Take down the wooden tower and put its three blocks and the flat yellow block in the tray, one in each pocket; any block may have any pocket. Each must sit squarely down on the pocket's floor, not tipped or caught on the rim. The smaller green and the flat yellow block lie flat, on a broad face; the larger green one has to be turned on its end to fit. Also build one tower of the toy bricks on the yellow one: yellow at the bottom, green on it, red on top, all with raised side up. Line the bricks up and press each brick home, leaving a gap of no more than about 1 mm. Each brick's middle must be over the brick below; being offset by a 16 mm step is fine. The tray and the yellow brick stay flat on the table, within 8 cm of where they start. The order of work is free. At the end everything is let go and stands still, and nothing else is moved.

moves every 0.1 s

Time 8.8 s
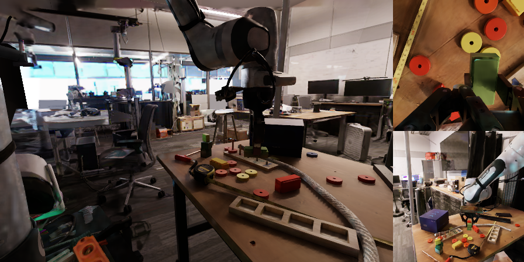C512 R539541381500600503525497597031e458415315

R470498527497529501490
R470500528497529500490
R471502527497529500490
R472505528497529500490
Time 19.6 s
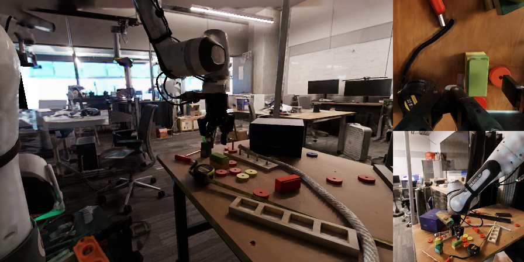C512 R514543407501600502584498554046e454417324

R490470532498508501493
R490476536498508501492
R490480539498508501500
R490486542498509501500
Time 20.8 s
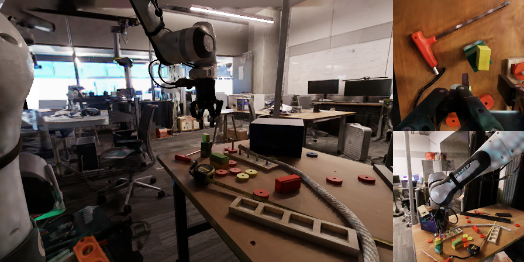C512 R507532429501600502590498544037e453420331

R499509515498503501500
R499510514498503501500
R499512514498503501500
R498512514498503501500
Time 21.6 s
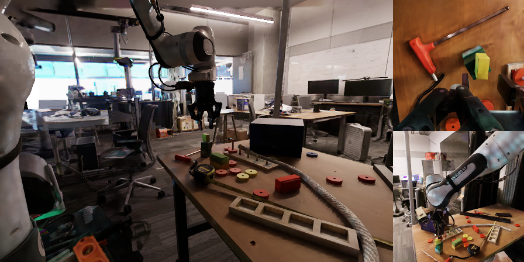C512 R507534431501600501590499543037e454422334

R500506509
R499506508
R500505506
R500502503
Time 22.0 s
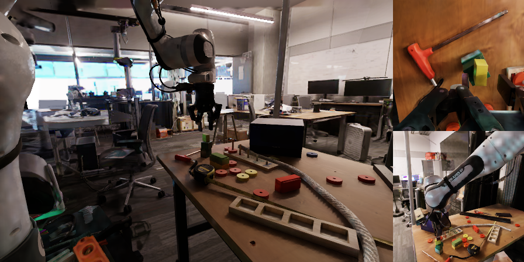C512 R506536433500600501591499541037e455423336

hold
hold
R500498498
R499498498
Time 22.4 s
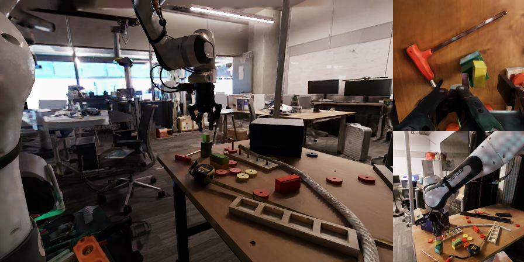C512 R507536434500600500591500541037e455424336

R499499498
R499499498
R499499498
R499499498
R499499498
R499499498
R499501498
R499504498
R499507498
R499510498
R500512499
R500513501
R501514502
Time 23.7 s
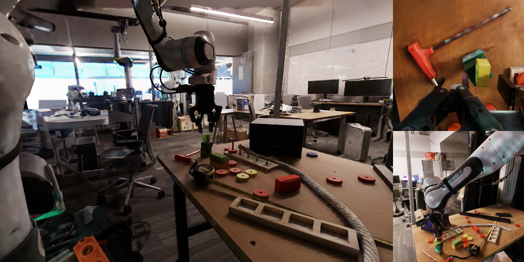C512 R506538432500600499591501540037e455424336

R501516504
R502514505
R502511505
R502508505
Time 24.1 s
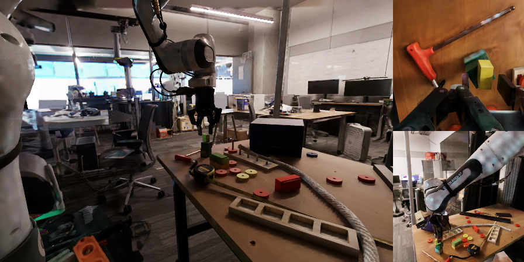C512 R506540432499600498591501540037e456424337

R502507505
R502506505
R502506505
R502506504
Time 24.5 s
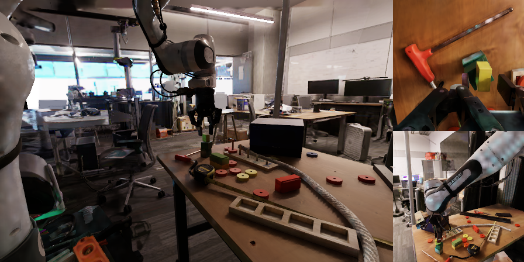C512 R506541433500600500591500540037e456424337

R501505503
R501503502
hold
hold
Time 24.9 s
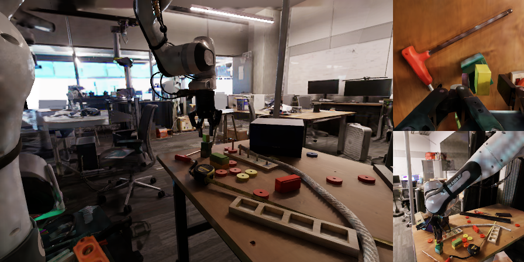C512 R507542433500600500591500541037e456425338

hold
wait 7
R500498500500499500462
R500498500500499500462
R500499500500499500465
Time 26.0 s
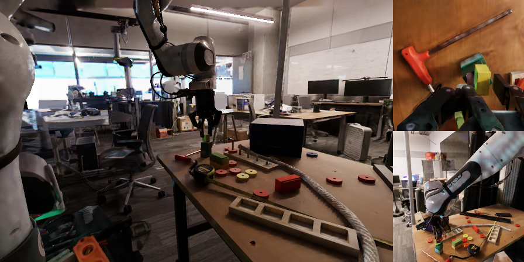C512 R507542434500600500591499541021e456425338

R500499499500500500474
R499499499499500500482
R499499499499500500485
R499499499499500500485
R499499499499500500485
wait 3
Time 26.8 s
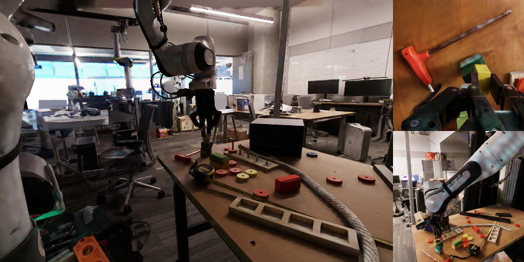C512 R507542434500600500591500541015e456425338

hold
R500494497
R501487496500499500490
R505479486500497500490
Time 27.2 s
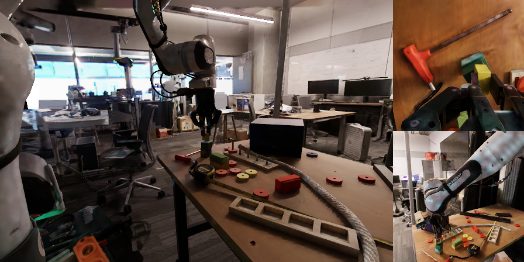C512 R507540433500600500591500541015e456424337

R509474477500495500490
R514476465500494499490
R516481455500494499490
R516488448500493499490
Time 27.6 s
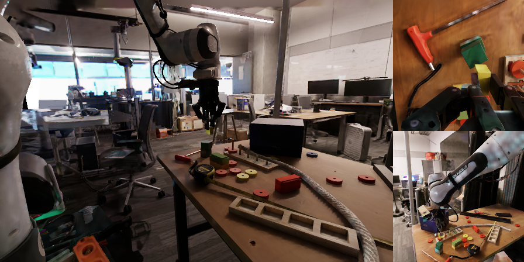C512 R511533426500600500589500546015e455421331

R515493445500493500490
R514496445500493500490
R514498446501493499490
R514500447501493499490
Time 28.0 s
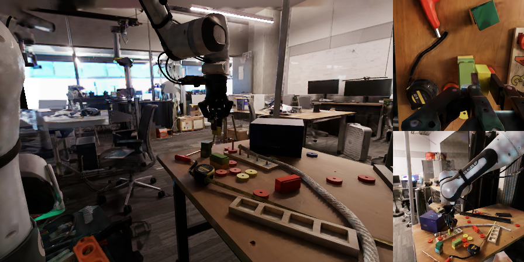C512 R516531412499600498585502552015e453416323

R514501448502493499490
R515503449502493498490
R516503450503493498490
R516504451503493498490
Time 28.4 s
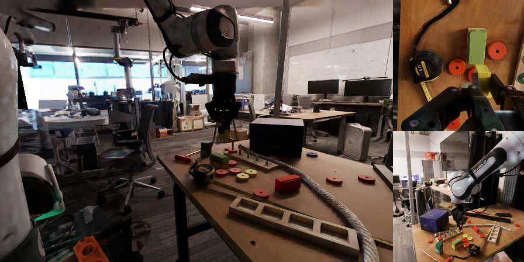C512 R520531398498600498582503558015e451414316

R516505451503493498490
R516505451502493498490
R516506451502493498490
R516506451502493497490
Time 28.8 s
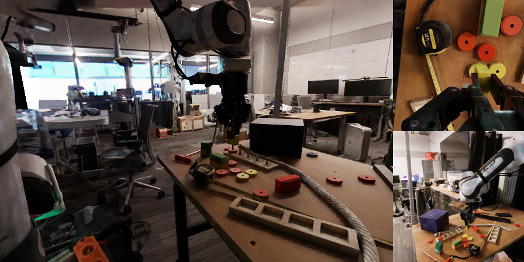C512 R525532384498600498578503563015e450412311

R517507451502493497490
R517507451502493497490
R517508451502492497490
R517508452502492497490
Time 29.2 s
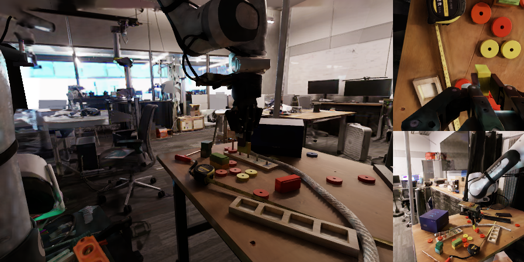C512 R530534370497600499574503568015e449411306

R517509452501492496490
R517510452501493496490
R517510452501493496490
R517511452501492497490
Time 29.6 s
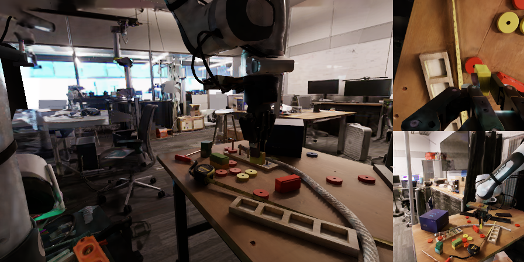C512 R534537357498600499569502572015e449411303

R517512453501492497490
R517513453501492497490
R517514454501492497490
R517516455501492497490
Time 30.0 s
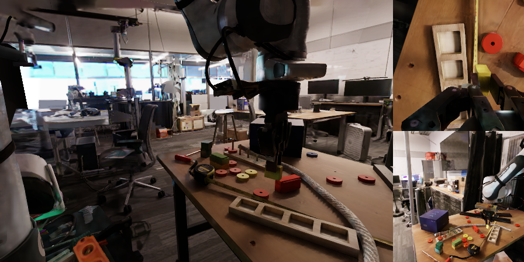C512 R538539345497600499565502576015e450411301

R516517458501493497490
R513515468501495497490
R511517474500496497490
R510518480500496497490
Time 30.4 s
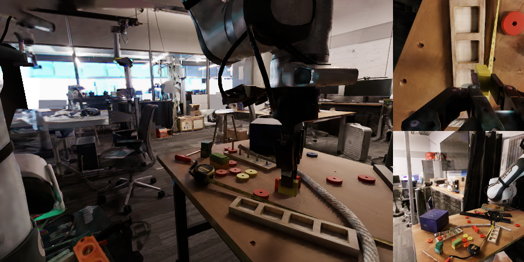C512 R541543335498600500560502580015e451411299

R510518482500496497490
R510518484500497497490
R509515485501498497490
R508512490
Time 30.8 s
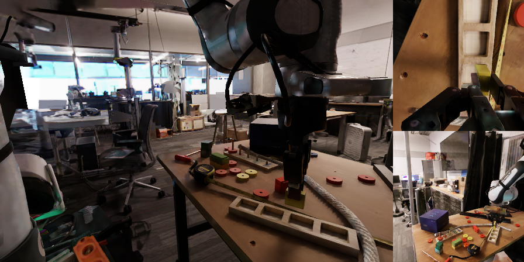C512 R543547330499600499558502582015e453411300

R506511492
R506511493
R506512493
R506513492501499498490
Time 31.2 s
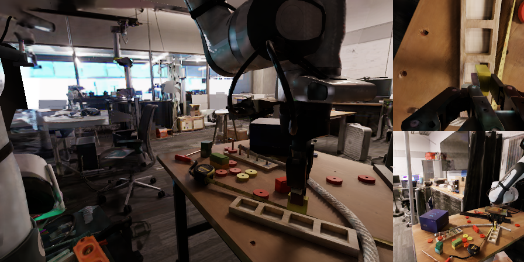C512 R543548329499600499557501582015e454412301

R506513492
R505511493
R505508494
R505506496
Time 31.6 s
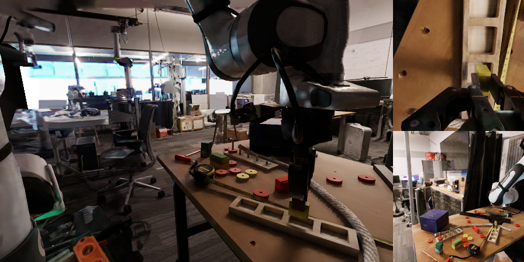C512 R544550328498600499557502582015e456412302

R505505496
R505504496
R505504496
R503504496
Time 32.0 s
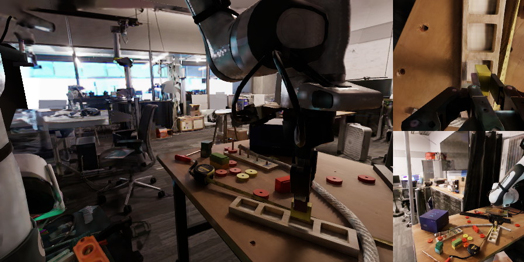C512 R545551327500600500557500582015e456412302

R502503498
R500502499
hold
hold
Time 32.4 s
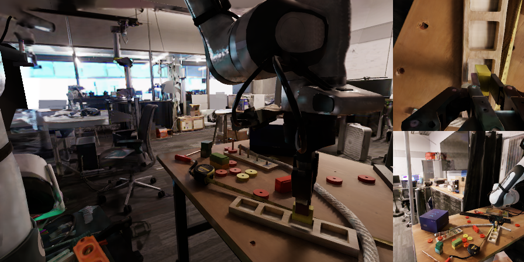C512 R545551327500600500557500582015e456412302

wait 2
R500500501
hold
R500502502
R501504503
R501507503
R500510503
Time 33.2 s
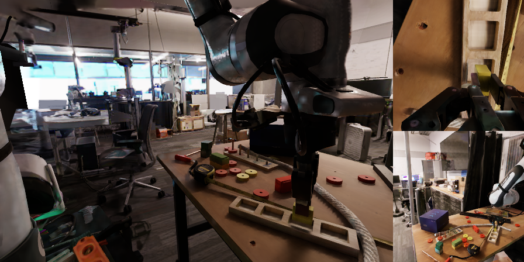C512 R545552327501600500557499582015e457412303

R500509503
R500510503
R500510504
R500507504
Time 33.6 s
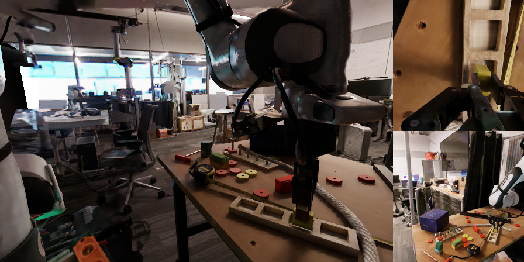C512 R545554327500600500557499582015e458413304

R499506504
R499505504
R499504505
R499503505
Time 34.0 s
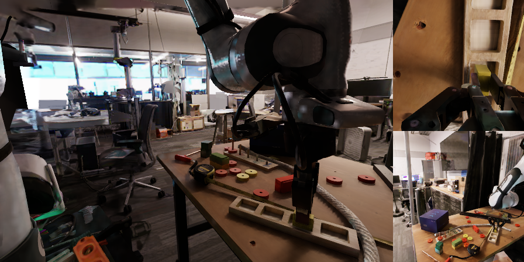C512 R545556327500600500557500582015e459413305

R499502505
R499502505
R499502505
R499502504
R500501503
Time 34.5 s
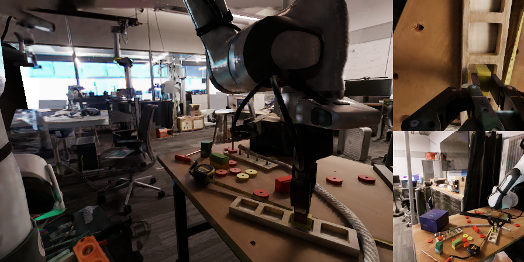C512 R545556328500600500556500583015e459414305

hold
hold
hold
R501500500500500500516
R501500500500500500516
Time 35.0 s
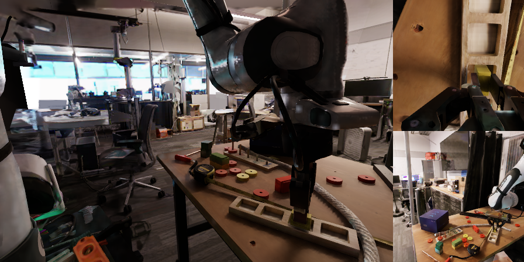C512 R545556328500600500556500583018e459414305

R501500500500500500516
R501500500500499500509
hold
hold
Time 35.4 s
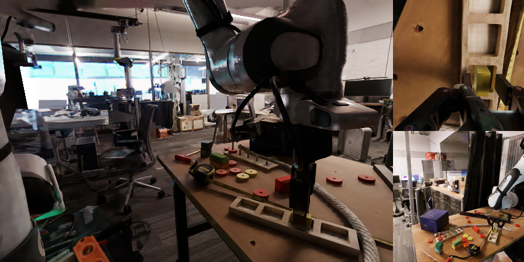C512 R545556328500600500556500583031e459414305

hold
hold
hold
hold
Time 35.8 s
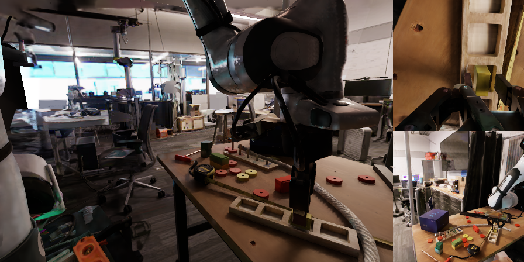C512 R545556328500600500556500583030e459414305

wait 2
R500493499
R500485499
R497473504
R493461507
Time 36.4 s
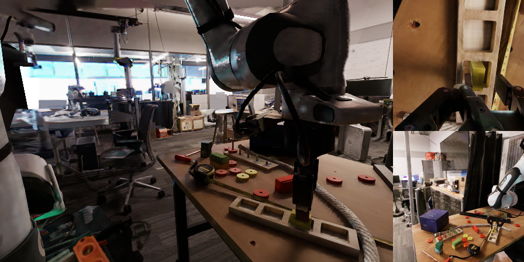C512 R546554329501600501555499583030e458413304

R487457517
R482458526
R478464533
R476471536
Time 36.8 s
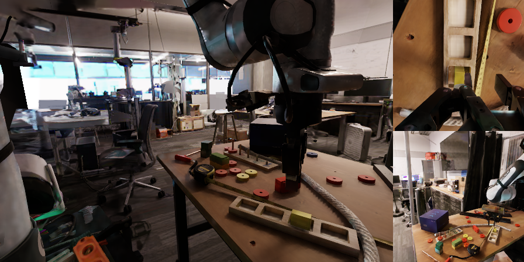C512 R544543338501600502554497584030e452411301

R476477537498502501500
R477481537497503501500
R478484537497503501500
R479485537497503500500
